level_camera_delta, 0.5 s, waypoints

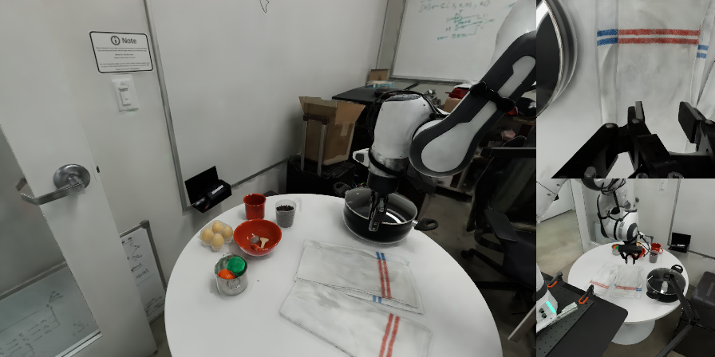R 291 443 583, 1 100 1, -28 1 -96, 39. Camera 624, 0 46 89, 100 0 0

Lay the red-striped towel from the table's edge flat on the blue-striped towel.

R508494491498502500501
